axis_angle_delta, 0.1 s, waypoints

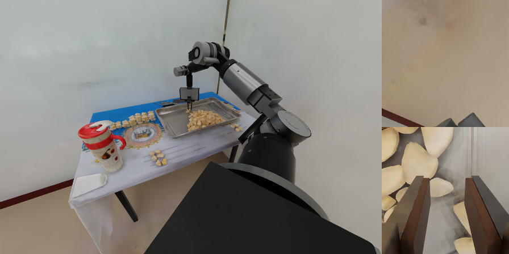R 644 -807 68, 0 -2 -100, 89 46 -1, 18. L 415 539 304, -2 -1 -100, -100 0 2, 74. Base. Head -55 36. Camera 105 -46 556, 46 -67 -59, -82 -57 0

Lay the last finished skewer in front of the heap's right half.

right position: 1.4 0.4 -1.1; rotation: 0.22 -0.03 0.98 2.9
left position: 0.0 0.0 0.0
base: 0.0 0.0 0.0
head: 0.4 0.0
